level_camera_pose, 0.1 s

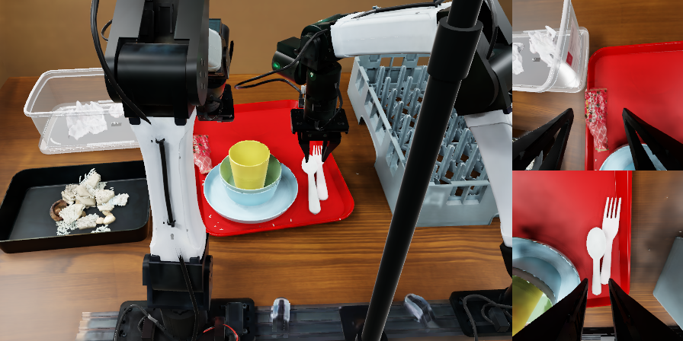R 117 554 664, 1 100 -1, 100 -1 -1, 30. L -113 530 763, -19 82 54, 98 11 17, 67. Camera 626, 0 67 75, 100 0 0
R529639416501600499600499499030 L472632441481582554598511517067

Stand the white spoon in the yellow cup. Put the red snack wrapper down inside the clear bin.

R529639416501600499600499499029 L470637438479583551597513519065
